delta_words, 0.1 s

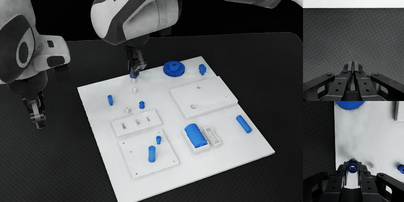R -45 636 741, -4 100 7, 36 8 -93, 15. L -237 590 516, 0 100 0, 36 0 -93, 1. Camera 700, 0 72 70, 100 0 0

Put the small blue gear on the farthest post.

R right 1 down 5 tipaway 0 close 15 L close 1
